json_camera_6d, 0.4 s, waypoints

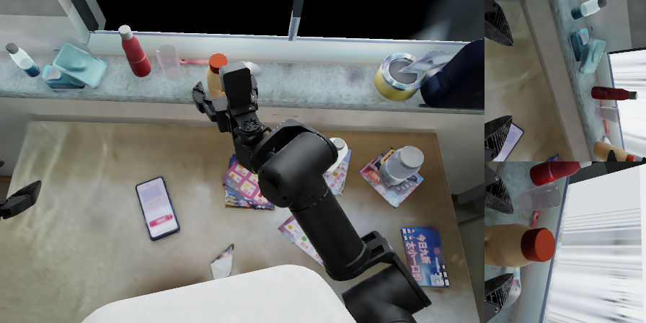R -54 -190 778, -28 -66 70, 95 -28 12, 81. L -446 18 699, 36 -47 81, 90 40 -16, 92. Camera 895, 0 -36 -93
{"right": {"position": [-0.054, -0.190, 0.778], "rotation": [-0.114, -0.704, -0.701, 0.954, -0.276, 0.121], "gripper": 0.081}, "left": {"position": [-0.446, 0.018, 0.699], "rotation": [0.251, -0.787, -0.563, 0.900, 0.404, -0.163], "gripper": 0.092}}

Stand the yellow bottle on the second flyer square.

{"right": {"position": [-0.054, -0.197, 0.781], "rotation": [-0.127, -0.707, -0.696, 0.954, -0.279, 0.109], "gripper": 0.032}, "left": {"position": [-0.446, 0.018, 0.699], "rotation": [0.251, -0.787, -0.563, 0.900, 0.404, -0.163], "gripper": 0.092}}
